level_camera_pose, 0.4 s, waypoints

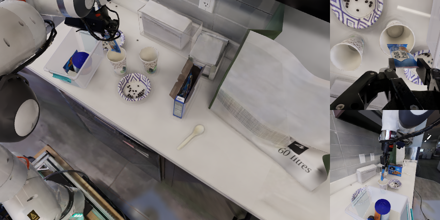R -223 723 700, 9 99 11, -94 4 35, 38. Camera 974, 0 89 45, 100 0 0
R444681425509599511406504535038

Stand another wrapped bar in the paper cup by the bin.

R445698428504600504406503534000
